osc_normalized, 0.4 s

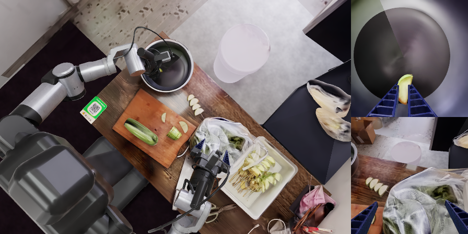R 441 -311 232, 79 23 -57, 28 -96 -1, 103. L 532 129 43, 30 -19 -93, -42 -91 5, 15. Camera 367 -153 1325, 4 4 -100, 70 -72 0

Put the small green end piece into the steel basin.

[0.000, 0.000, 0.000, 0.000, 0.000, 0.000, -1.00, 0.038, 0.024, -0.085, 0.000, 0.000, 0.000, 0.82]
